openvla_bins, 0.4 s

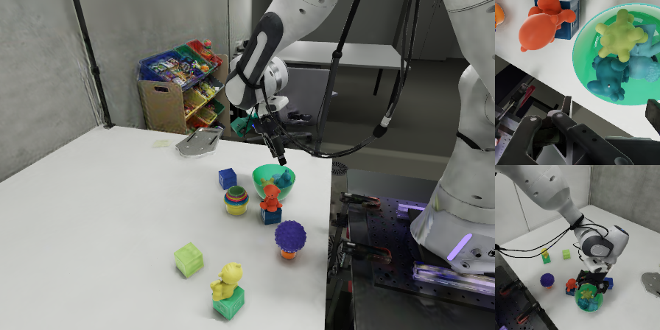R 105 -15 920, 37 86 36, -19 -31 93, 82. Camera 640, 0 -84 -54

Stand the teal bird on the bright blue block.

133 127 137 118 130 142 241
